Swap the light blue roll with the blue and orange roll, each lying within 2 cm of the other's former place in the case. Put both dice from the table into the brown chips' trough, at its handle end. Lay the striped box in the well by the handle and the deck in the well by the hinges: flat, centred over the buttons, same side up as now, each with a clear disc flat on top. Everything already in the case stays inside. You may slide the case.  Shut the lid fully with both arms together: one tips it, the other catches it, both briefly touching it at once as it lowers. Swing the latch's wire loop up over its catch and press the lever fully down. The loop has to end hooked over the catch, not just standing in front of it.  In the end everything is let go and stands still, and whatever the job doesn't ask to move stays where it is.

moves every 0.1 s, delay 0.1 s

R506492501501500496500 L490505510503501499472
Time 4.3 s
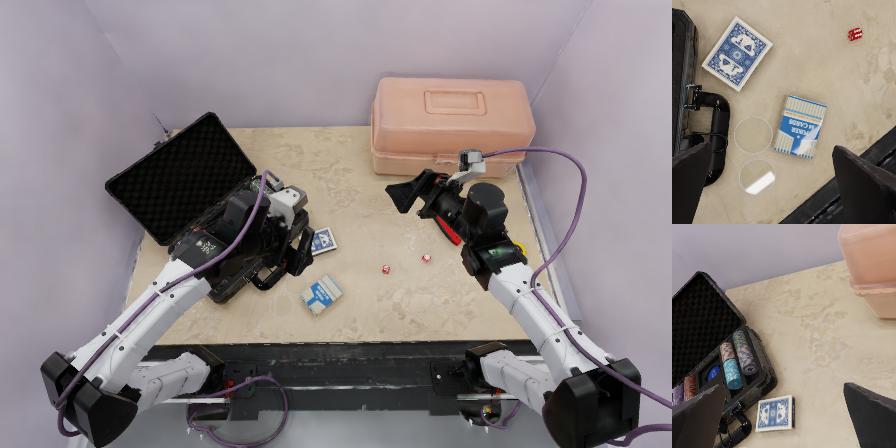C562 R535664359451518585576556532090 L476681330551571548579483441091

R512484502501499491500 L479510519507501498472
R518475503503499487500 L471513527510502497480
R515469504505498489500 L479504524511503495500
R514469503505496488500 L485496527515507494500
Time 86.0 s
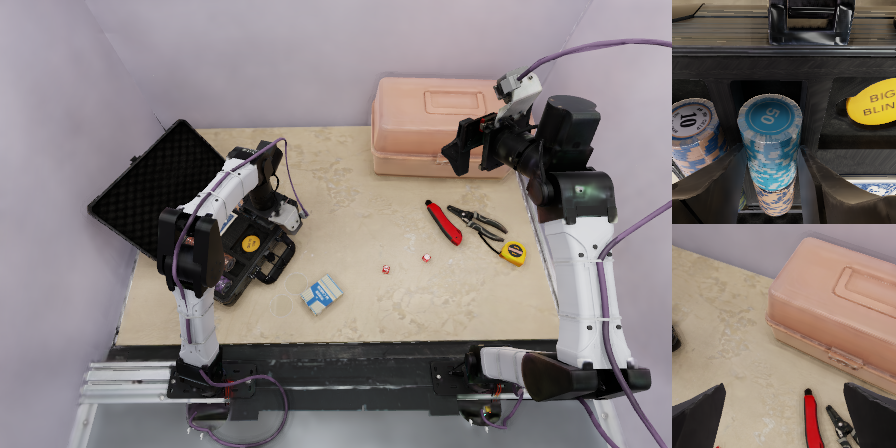C562 R559632364461537584591500542090 L445716371498600500449499414039

L501483499
L501470499
L502457499
L501448505
L500444509
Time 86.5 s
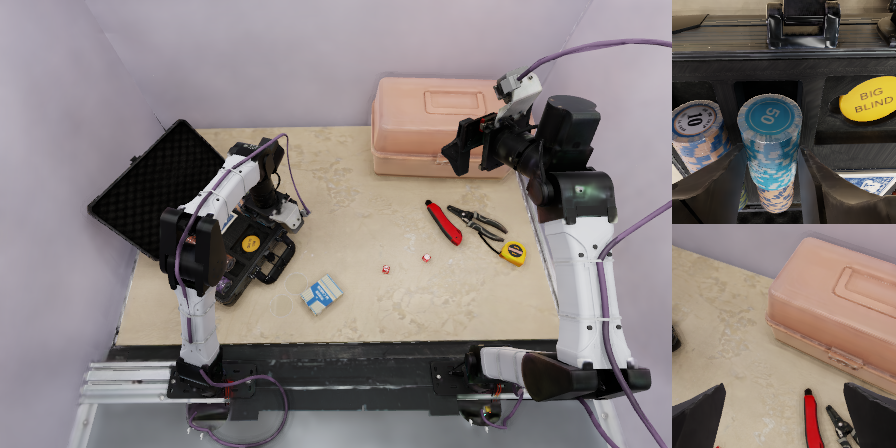C562 R559632364461537584591500542090 L447710371500600497448498415039

L498456517504498501490
L496470522504498500490
L480483523503498500490
L466488525503498500490
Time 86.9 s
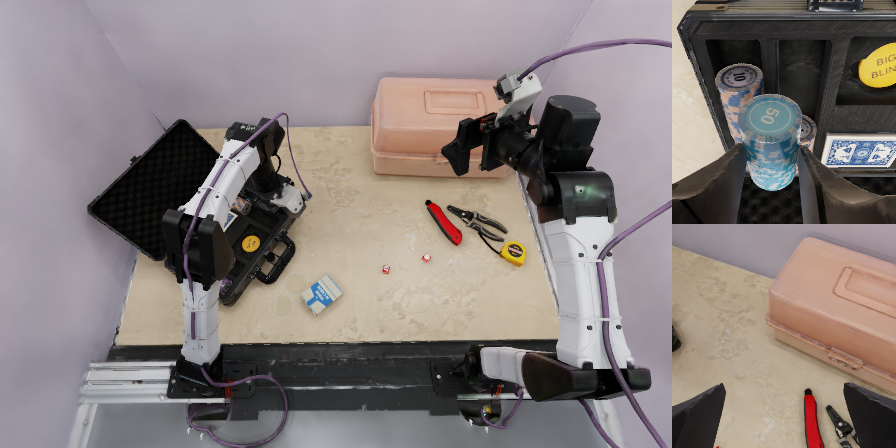C562 R559632364461537584591500542090 L450703377502600499448501415039

L453488526504499501490
L456483522506499501490
L457482523507500501490
L464482522508501501490
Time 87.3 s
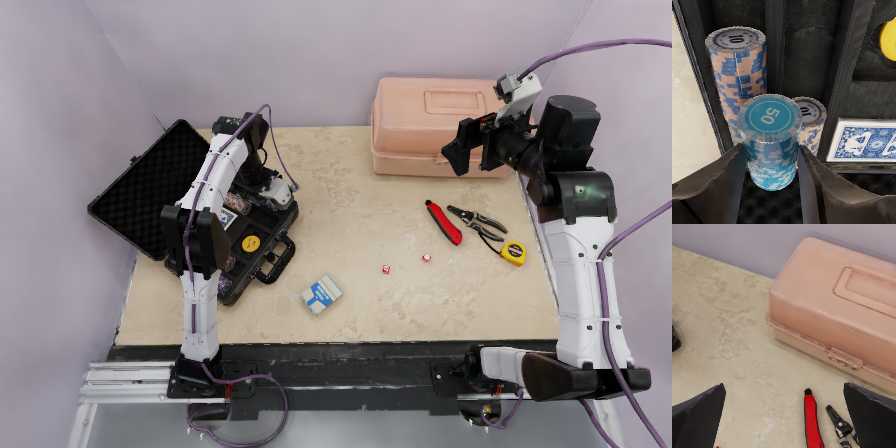C562 R559632364461537584591500542090 L438705382503600498451500413039

L466483524509501500490
L470484521508501500490
L476489517506500502490
L483492515505500503490
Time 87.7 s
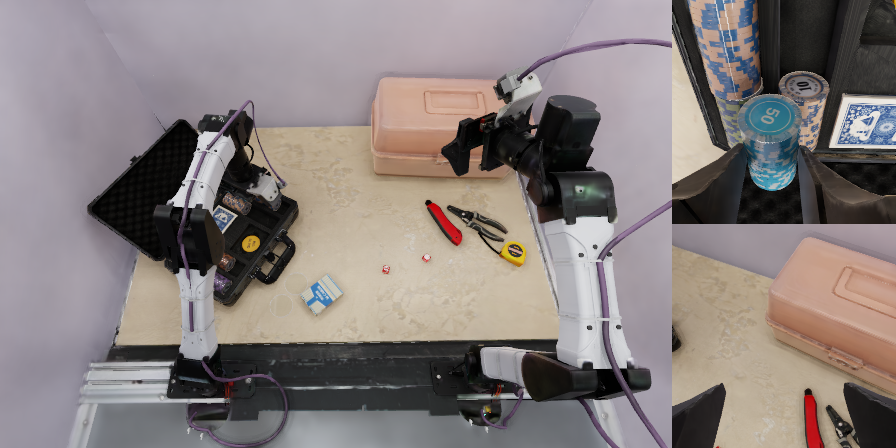C562 R559632364461537584591500542090 L432706385505600499450502413039

L490491511504501503490
L490492509504501504490
L490492507503501504490
L490494507502501505490
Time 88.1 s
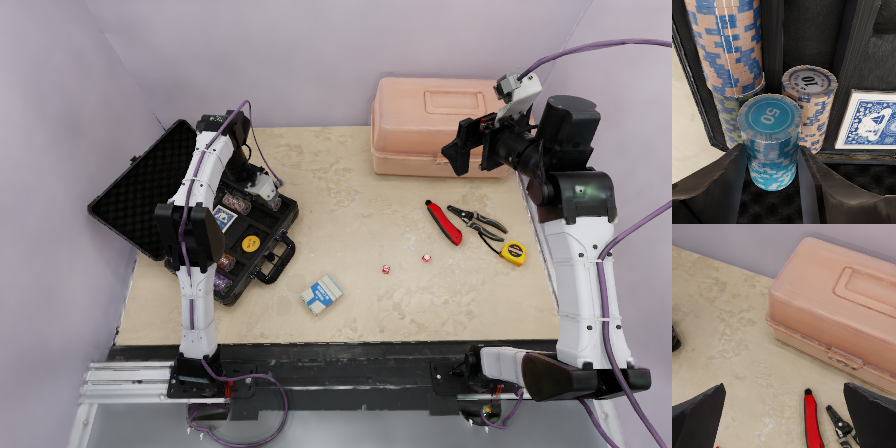C562 R559632364461537584591500542090 L432708386504600499450501413039

L490496507502501505490
L490499507502501505490
L491501506502501504490
L491502506502501504490
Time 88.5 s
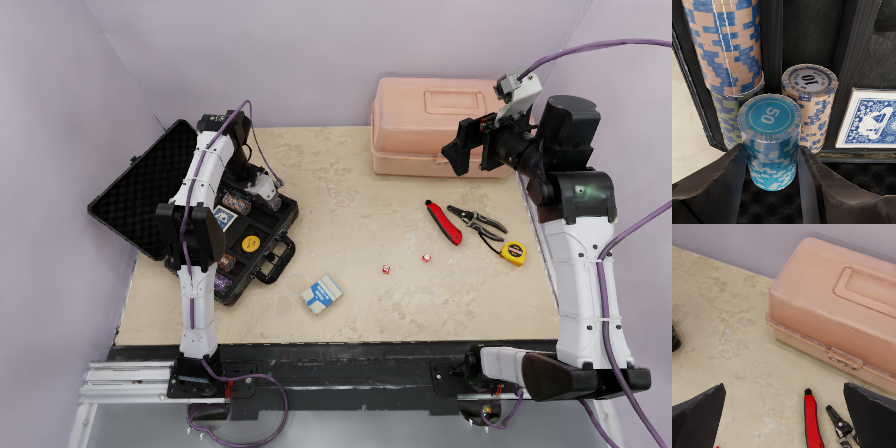C562 R559632364461537584591500542090 L432708386503600498450500414039

L491502505502501504490
L491501504502500504490
L491501505502500503490
L491501505
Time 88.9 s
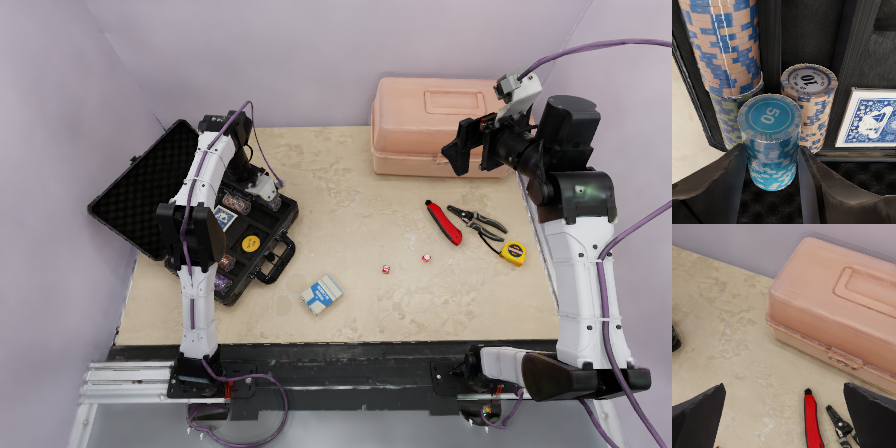C562 R559632364461537584591500542090 L432709386502600498449499414039

L491501505
L491501505
L492501504
L493501504
L494501504
L494501504
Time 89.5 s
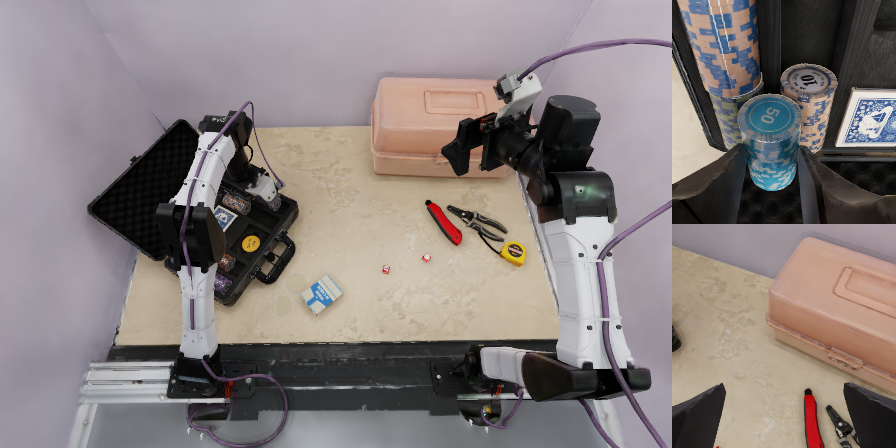C562 R559632364461537584591500542090 L432709386502600499449500414039

L494501504
L494501504
L494501504
L494501504
L494501504
L494501504
L493501504501500502520
L494501504501500502520
L494501504501500502520
L494498503
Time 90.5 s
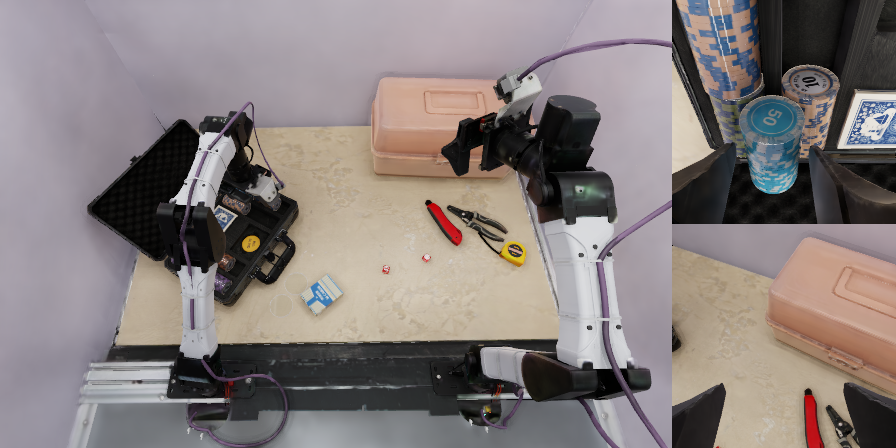C562 R559632364461537584591500542090 L431710387501600499449499414057

L494495502
L495494501
L496494501
L505479497504500498500
